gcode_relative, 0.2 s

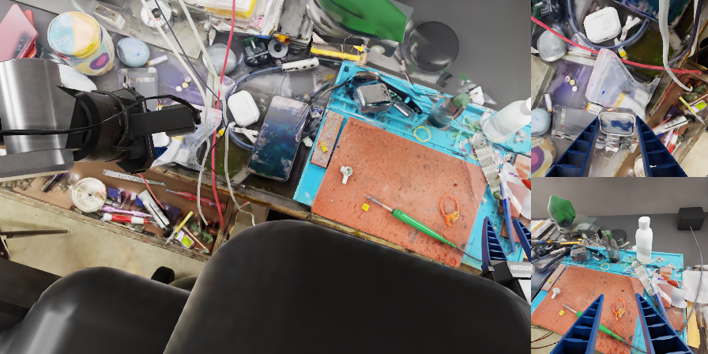R 271 -285 170, 80 29 -53, 26 -96 -14, 40. L 267 251 78, 29 -21 -93, -86 -48 -16, 44. Camera 130 21 834, 16 5 -99, 30 -95 0

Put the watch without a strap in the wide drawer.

T1 G91 G1 X0.0 Y0.0 Z0.0 A0.0 B0.0 C0.0 S40.4
T2 G91 G1 X-34.7 Y42.8 Z-3.6 A-3.1 B3.8 C14.0 S0.0
